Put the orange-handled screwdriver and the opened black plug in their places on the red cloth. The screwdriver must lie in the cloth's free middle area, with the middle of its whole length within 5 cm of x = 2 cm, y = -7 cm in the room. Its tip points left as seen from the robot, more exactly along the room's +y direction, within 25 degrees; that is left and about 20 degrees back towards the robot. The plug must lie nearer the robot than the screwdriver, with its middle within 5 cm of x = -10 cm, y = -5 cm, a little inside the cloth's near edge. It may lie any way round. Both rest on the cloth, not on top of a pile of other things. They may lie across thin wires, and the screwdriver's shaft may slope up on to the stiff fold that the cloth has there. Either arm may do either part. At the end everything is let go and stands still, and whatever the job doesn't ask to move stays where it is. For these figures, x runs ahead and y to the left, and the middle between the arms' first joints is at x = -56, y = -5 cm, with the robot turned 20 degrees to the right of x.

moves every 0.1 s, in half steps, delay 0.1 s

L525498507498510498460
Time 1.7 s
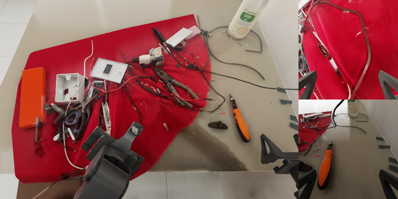C564 R601622282498534594600501502099e614621162 L482626275493584555580538453099e453610182

R494500499 L548494513497520495460
R494500499 L569492521495526495463
R496500501 L572494528495526495483
R496500501 L561500521495522495500
R496498499 L560502519493522495500e499482549
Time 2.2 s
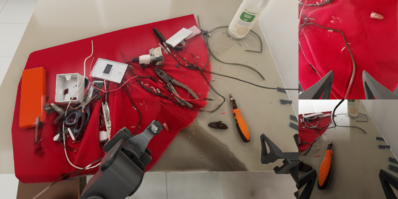C564 R601622282498534594600501502099e614621162 L495624278505585553570534438047e455609188

L565502520493524495500e496476556
L551500524494522501500
L545502521492522501500
L557506521492524499500
L559504521492520497500
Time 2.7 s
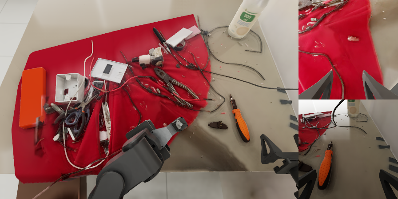C564 R601622282498534594600501502099e614621162 L510624281519587545556528423047e456605199

L565502520493522495500e512474557
L565504522492524497500e508466565
L547506521493522503500
L549506523492520501500
L568508519490524498500
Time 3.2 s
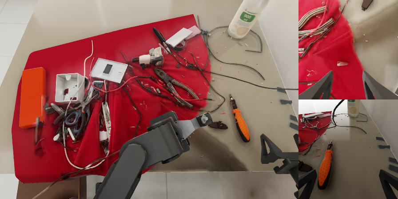C564 R601622282498534594600501502099e614621162 L526624285530588536540523411047e460599212

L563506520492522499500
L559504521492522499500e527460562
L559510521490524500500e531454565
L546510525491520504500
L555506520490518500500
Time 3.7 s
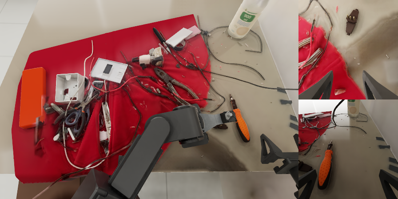C564 R601622282498534594600501502099e614621162 L542625289538590523519517403047e468592225

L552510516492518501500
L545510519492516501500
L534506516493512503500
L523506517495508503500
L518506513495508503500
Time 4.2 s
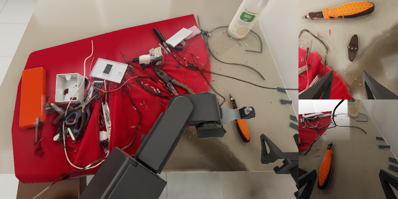C564 R601622282498534594600501502099e614621162 L555626291542590512504512401047e479586235

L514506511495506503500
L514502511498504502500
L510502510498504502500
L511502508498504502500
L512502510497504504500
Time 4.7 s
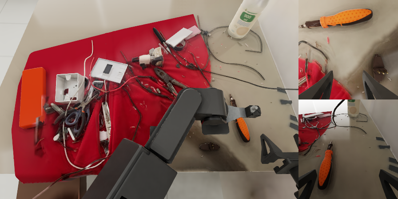C564 R601621282498534594600501502099e614621162 L559627292542590508498509400047e483583238

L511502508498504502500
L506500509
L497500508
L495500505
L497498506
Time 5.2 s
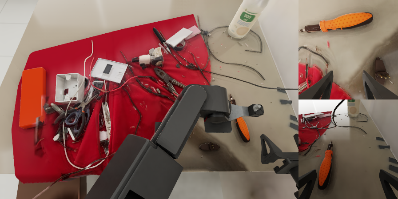C564 R601621282498534594600501502099e614621162 L561628293542591506496508400047e486581240

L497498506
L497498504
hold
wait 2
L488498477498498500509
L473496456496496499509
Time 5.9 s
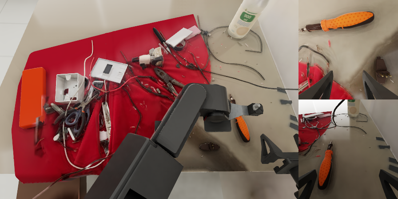C564 R601621282498534594600501502099e614621162 L560627293540591506496508400049e485581239

L467498435497498495505
L452512428492494497500
L456506439495492495500
L481518458499496494500
L499532471e477514482
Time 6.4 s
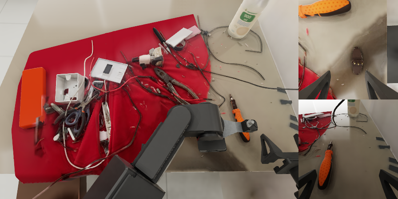C564 R601621282498534594600501502099e614621162 L554628280541591502500502400055e477590231

L502542476e486508487
L492538478499500504500
L494530487
L498530491
L500530490
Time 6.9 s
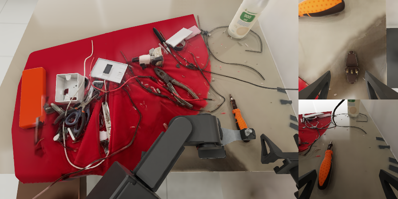C564 R601621282498534594600501502099e614621162 L556634277543590504501504400055e476592229

L498532489
L502530488
L508528487
L508526487
L506524487
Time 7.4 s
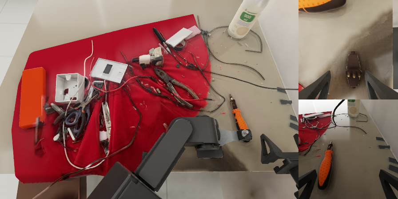C564 R601621282498534594600501502099e614621162 L557638278543590504502504400055e476592229

L502520488
L500516488
L502514488
L503512486
L503512486
L503512486
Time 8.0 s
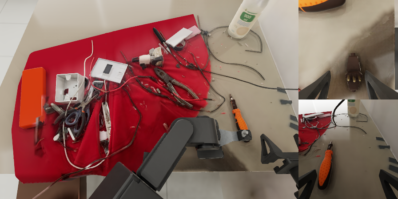C564 R601621282498534594600501502099e614621162 L557639278543590504502503400055e477592229

L502508490
L503502496
hold
hold
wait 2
L500500500500500500460
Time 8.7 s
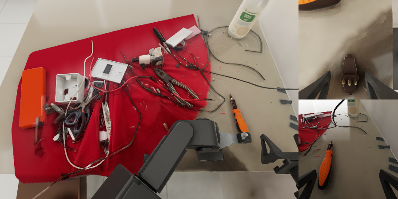C564 R601621282498534594600501502099e614621162 L557640276543590503502502400055e477593228

L500500500500500500460
L500500500500500500460
L500500500500500500476
L500500500500500500476
L500500500500500500476
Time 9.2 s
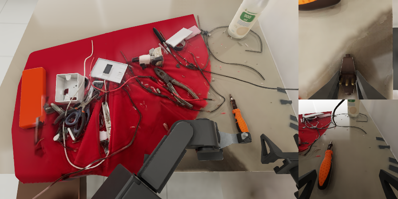C564 R601621282498534594600501502099e614621162 L557640276543590503502502400025e477593228

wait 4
R493500503494498499463 L494472499500494500490
R489500504488498498463 L486446499500488500490
R482494509486498497477 L467434500503482496490
R479484516488496498500 L442436508507476497490
R476480518490496498500 L429448507504476499490
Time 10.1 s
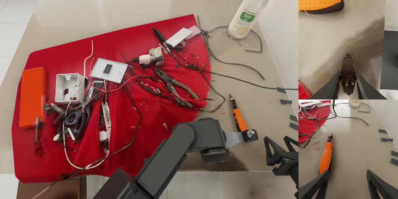C564 R600624281498545589600499503060e614621164 L555633275541591506511501401025e475594226

R477488514488496498500 L427462501502478498490e425486478
R473492511486496497500 L426468503505476497490e420480479
R475492514488498498500 L413478500506480503490
R475490516488498498500 L417484499504478501490
R475496514486498497500 L424490494502478498490
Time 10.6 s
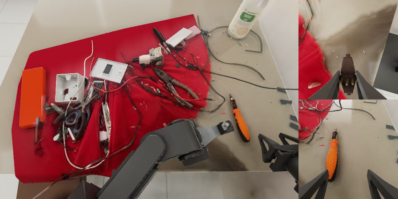C564 R596624282497558582600498505061e612622171 L538626275539591515532502405025e459593219

R477498516488498498500 L421492498502478500490e431476469
R475504516486498499500 L412496502502476502490e428468470
R475510514482498499500 L409502497501478504490
R475512514482498499500 L423500500502478500490
R475512514484498497500 L432516496502478498490
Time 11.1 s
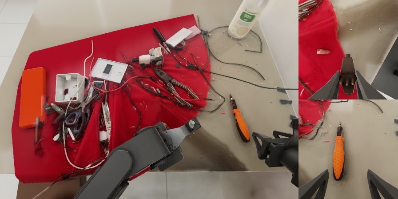C564 R591624284497568573600497507061e610621178 L520628275535591522551501414025e446591211

R477514514484498497500e499494538 L435524500502478500490
R477514512486498499500e504494535 L439524499502480500490e465488469
R481510513488498498500 L449516503502484500490e469486478
R490508508492500499500 L461506501501492504490
R492508509494500499500 L480512498502494502490
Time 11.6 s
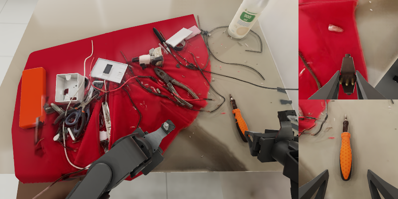C564 R587626285498576565600497507061e608621184 L509634274533590528563501423025e440591203

R493510507494498499500 L486516501
R492508509494498499500 L486518499500494500490
R492506509 L483518503500494502490
R490506508496500499500e509494518 L483520503498494502490
R490506508e511494518 L481518505498494502490
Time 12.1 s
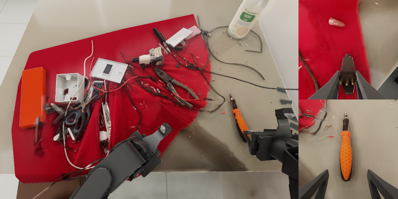C564 R587627285498579562600497507061e608620186 L508637274532590530566502425025e440592201

R490506508496496497500 L483518503500494502490
R499506508494500497500 L486518501500494502490
R499506506 L490512500
R497504508 L489506502
R499504506 L491504504
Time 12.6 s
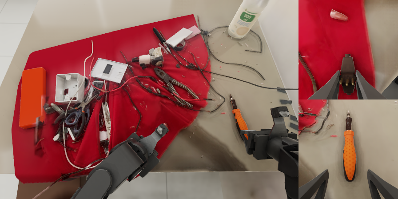C564 R585627286498580560600497507061e609620188 L506640274531590530568502426025e440593200

R499504506 L491504504
R499504506 L491504504
R499502506 L491504504
L491504504
L491502502
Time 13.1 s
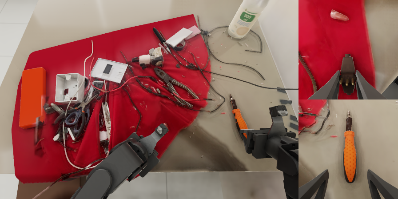C564 R585628286498580560600497508061e609620189 L506640274531590530568502426025e440593200

L491502502
L493502503
L493502503
L493502503
L495502503
L496502501
L496502501
L496502501
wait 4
R500502500 L498502500500500500524
R502504502498500502500 L498500500500500500524
R501510504494498501500 L500500500500500500521
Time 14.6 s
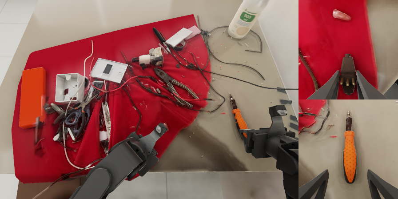C564 R585628286498580559600496508061e609619189 L505641274530590530569502427035e440593200

R503512507492500501500 L511490498
R504518509490500500500 L511490498
R504522511490500500500 L509492498
R506530513489500502500 L500468490
R505534515487500502500 L489446482504500499500
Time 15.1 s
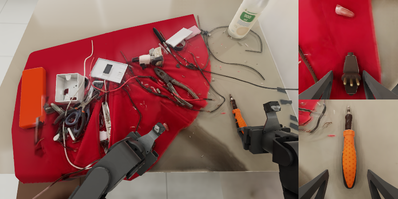C564 R585632289499585553600496509061e609618193 L505640274529591529568501427047e438592199

R506532513490500500500 L474430477511496498500
R506526511494500501500e514494515 L464428475514492501500
R504524509e514494511 L468434474512492500500
R507522507 L476434473516494499500
R499516506496500501500 L476438477518492499500
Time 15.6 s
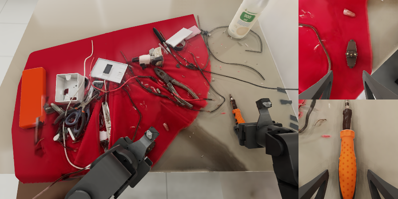C564 R586638292499587549600496509061e610617196 L499627269527589538573507432047e432589193

R497512504 L476448477514492503500
R497510506 L483456483512494502500
R496508501 L490468490510498500500
R496508499 L488476490508498501500
R496504501 L483480493508494501500
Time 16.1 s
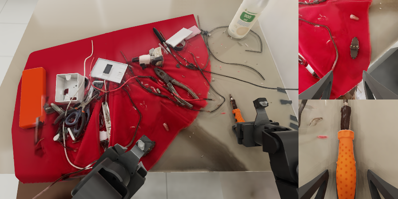C564 R586640293500588548600495508061e610617197 L495618265525585547576513436047e427586187

R496504501 L487476494508496501500
R494502501 L487480492508498501500e484482489
R494502501 L489480494508496501500e485482491
R494502501 L488484490506496503500
R496504501 L496488487
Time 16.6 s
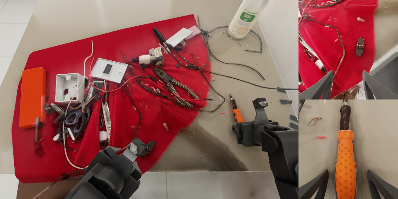C564 R586641293500588548600496508061e610617197 L492613264522582553579517441047e425584184

R496504499 L496492489504500501500
R498502500 L493492495
Re508498503 L496496497
L496496499
L496496499
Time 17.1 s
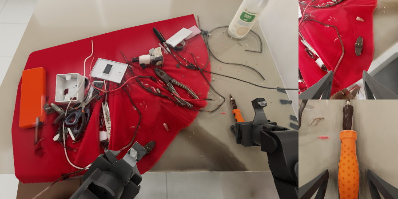C564 R585641293499588548600497509061e611616198 L492612262521581554579518441047e424583183

R506500501 L496496499
R504500501 L496496499
L496496499
hold
hold
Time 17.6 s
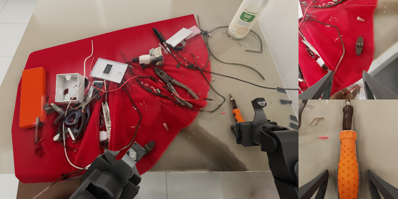C564 R585641293499588548600496509061e611616198 L491612262521581554579519441047e424583183

hold
hold
R500500500500500500460
R500500500500500500460
R500500500500500500460
R500500500500500500469
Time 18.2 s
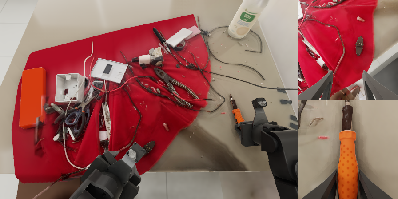C564 R586641293499588548600497509032e611616198 L491612262521581554579519442047e424583183

R500500500500500500469
R500500500500500500469
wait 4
R503472496510494500490
R505440495518488499490
R495420495527480497490
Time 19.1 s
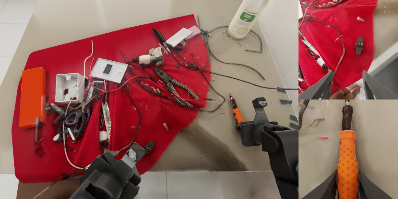C564 R586639294498587550599496511032e613616198 L491612262521581554579519442047e424583183

R475420493527472497490
R453444491523468496490
R446456496521466494490
R433474498516464493490
R430478505516464493490
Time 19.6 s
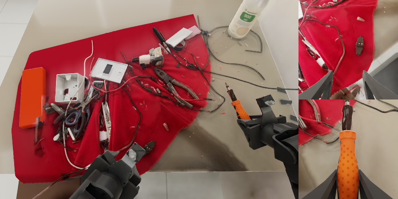C564 R578625294486576563593488535032e618615198 L491612262521581554579519442047e424583183

R424480512515464495490
R426484517513466494490
R456498508505480495490
R456502506505480495490
R439500509509470496490
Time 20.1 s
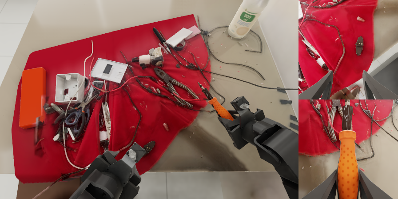C564 R562622297472570565579478557032e619612205 L491612262521581554579519442047e424583183

R454498508507478497490
R458498508507478497490
R440502507509468498490
R429500511507464495490
R431498512507464497490
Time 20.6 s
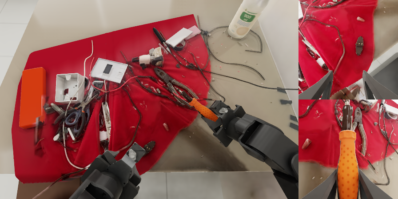C564 R548622298457566561561471574032e619608212 L491612262521581554579519442047e424583183

R431500512509464498490
R431506508507464497490
R431506508505464497490
R429504509507464497490
R429504509507464497490
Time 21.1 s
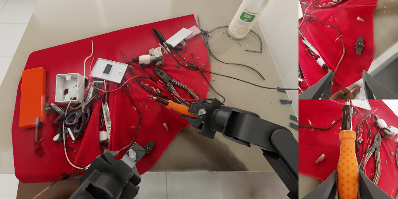C564 R531623301439563547532465588031e616599225 L491612262521581554579519442047e424583183

R432508506505464497490
R432514506504464499490
R434520506504462499490
R440534507503466496490
R448540507503472494490
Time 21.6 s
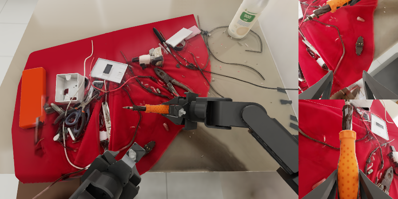C564 R515624302424559527501460592031e607586239 L491612262521581554579519442047e424583183

R459540503501478494490
R474540499499488494490
R484536501501494496490
R488530498
R489524496501496496490
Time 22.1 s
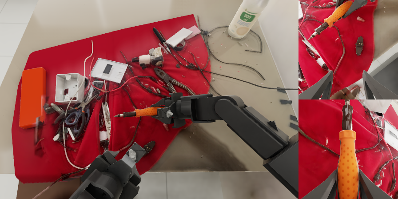C564 R508633303422560517488459590031e597578245 L491612262521581554579519442047e424583183

R485514495500494498490
R482510497502494500490
R482510499
R487514495500496498490
R487512495
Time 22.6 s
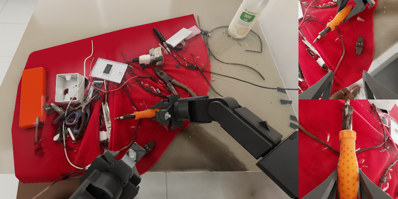C564 R507637303421560515486459590031e593576246 L491612262521581554579519442047e424583183

R486504497
R489498496
R489498494
R489498494
R489498494
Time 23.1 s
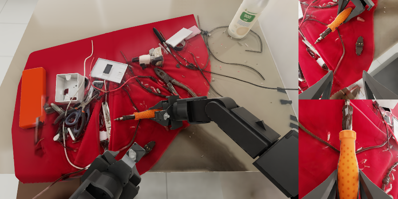C564 R507638303422561515485459590031e591575246 L491612262521581554579519442047e424583183

R491498494
R494500497
hold
hold
hold
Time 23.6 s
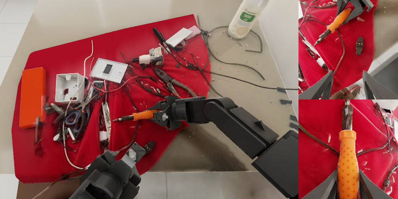C564 R506638303422561514485459590031e590575246 L491612262521581554579519442047e424583183

hold
R498500498500498500516
R498500498500498500516
R500500500500500498515
R504500503
R504498503
R504498503
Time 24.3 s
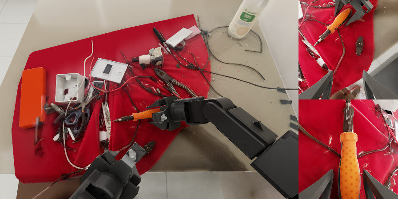C564 R505638302422561514484459590046e590575246 L491612262521581554579519442047e424583183

R503500505
R502498502
R504500503
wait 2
R509476494
R515452486
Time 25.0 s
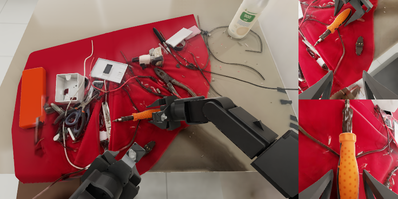C564 R506638302423562514483459590046e591575246 L491612262521581554579519442047e424583183

R522416480502498509500
R530414469501498508500
R533426465501498508500
R530438471501498508500
R514466480501496506500
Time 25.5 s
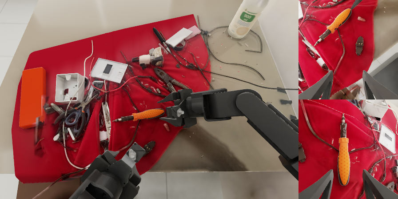C564 R514620299423562515484459590046e606578244 L491612262521581554579519442047e424583183

R502490488
R498506489
R498506489
R498506489
R498506489
R499508492
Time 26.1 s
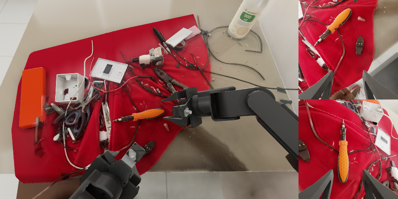C564 R515617298422561514484458589046e609579244 L491612262521581554579519442047e424583183

R501508494
R500504498
hold
hold
hold
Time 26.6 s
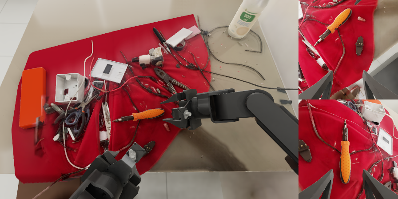C564 R515618297422561514484458589046e609580243 L491612262521581554579519442047e424583183

hold
hold
hold
hold
hold
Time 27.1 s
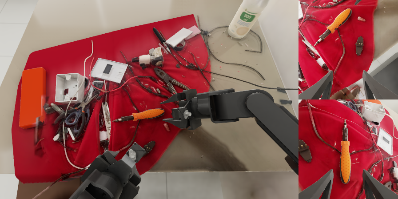C564 R515618297422561514484458589046e609580243 L491612262521581554579519442047e424583183

hold
hold
hold
hold
hold
